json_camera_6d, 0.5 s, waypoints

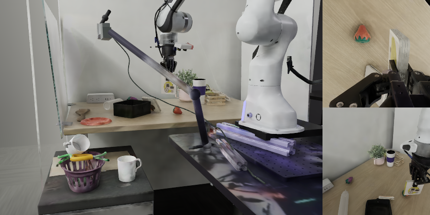R 39 -151 1438, 1 98 17, -52 15 -84, 14. Camera 306, 0 -98 -18
{"arm": {"position": [0.039, -0.151, 1.438], "rotation": [0.852, 0.085, -0.517, -0.524, 0.151, -0.838], "gripper": 0.014}}

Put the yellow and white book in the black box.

{"arm": {"position": [-0.004, -0.130, 1.434], "rotation": [0.991, -0.049, -0.124, -0.114, 0.170, -0.979], "gripper": 0.000}}
